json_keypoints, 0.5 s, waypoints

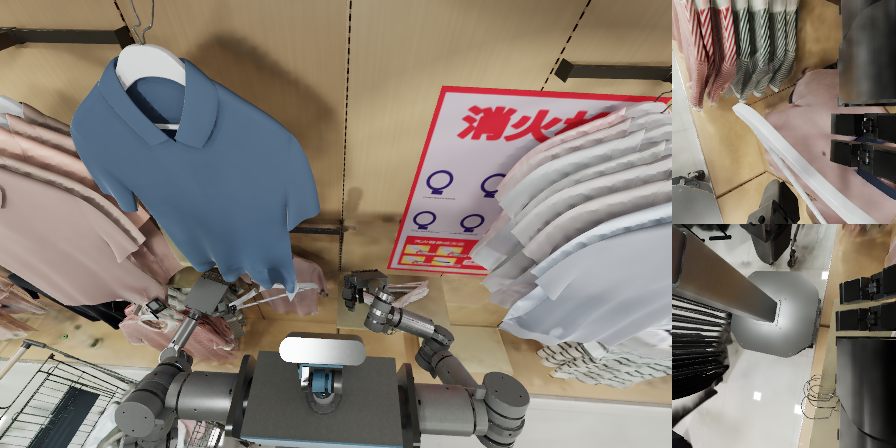R 393 -93 315, -65 7 -76, -59 57 56, 71, tips -106 -36 152, -143 -111 151, -120 -131 152, -51 -80 42, -35 -101 41. L 392 439 303, 16 -4 -99, 90 42 13, 62, tips -109 49 146, -130 113 149, -108 133 147, -47 84 39, -29 104 39. Camera -119 -30 1387, 66 3 -75, 5 -100 0
{"right": {"points": [471.0, -101.0, 405.5, 420.0, -119.3, 289.1, 365.6, -66.9, 340.5], "thumb": [-105.7, -36.4, 152.2], "index": [-142.9, -111.4, 151.0], "middle": [-120.1, -131.1, 151.6], "ring": [-51.5, -80.2, 42.2], "little": [-34.8, -101.3, 41.0]}, "left": {"points": [372.6, 444.0, 421.0, 428.9, 456.1, 308.0, 355.1, 421.3, 297.4], "thumb": [-109.2, 48.9, 146.5], "index": [-130.1, 113.1, 149.4], "middle": [-108.4, 132.6, 146.9], "ring": [-46.9, 83.7, 39.3], "little": [-29.1, 103.9, 39.4]}}

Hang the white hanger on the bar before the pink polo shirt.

{"right": {"points": [471.7, -101.1, 404.8, 419.2, -118.7, 289.3, 366.3, -67.3, 340.4], "index": [-143.0, -111.5, 151.0], "ring": [-52.0, -80.5, 40.9], "little": [-35.0, -101.3, 40.6]}, "left": {"points": [307.0, 467.5, 417.1, 363.5, 471.3, 303.8, 286.4, 447.7, 293.7], "thumb": [-109.4, 48.9, 146.4], "index": [-130.2, 113.2, 149.6], "middle": [-108.5, 132.7, 146.9], "ring": [-47.2, 83.9, 38.5], "little": [-29.2, 104.0, 39.0]}}
